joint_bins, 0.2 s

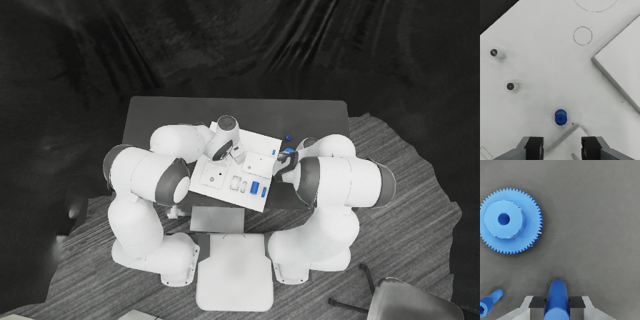R joints -8 15 -1 -159 2 174 52, 368 -308 44, 0 0 -100, -30 -95 0, 16. L joints -11 24 -15 -134 15 156 66, 453 10 71, 0 0 -100, -86 -51 0, 28. Camera 39 -43 1177, 31 1 -95, -2 -100 -1

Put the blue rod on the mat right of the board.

128 128 128 128 128 128 128 0 128 128 128 128 129 127 127 95
